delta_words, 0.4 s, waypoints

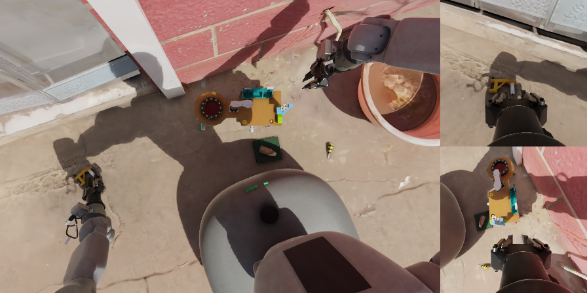R 290 906 266, -23 97 -8, 8 10 99, 25. L -532 1115 -64, -38 71 59, 73 -15 66, 31. Camera 1142, 0 100 5, 100 0 0

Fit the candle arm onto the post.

R open 1 L left 17 down 17 away 17 tipleft 1 close 3
